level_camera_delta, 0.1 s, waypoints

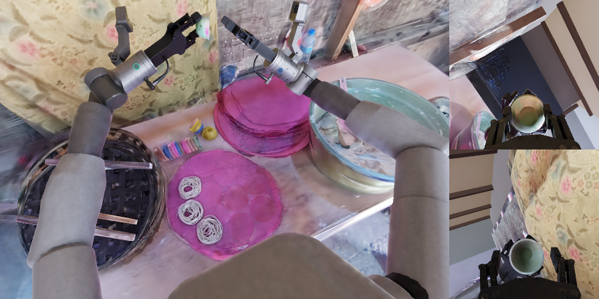R 8 281 548, -82 -56 10, -12 34 93, 72. L -67 284 543, 77 -27 58, 4 -88 -46, 47. Camera 711, 0 83 56, 100 0 0

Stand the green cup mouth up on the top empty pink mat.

R484503498500500500501 L500499499501500500494
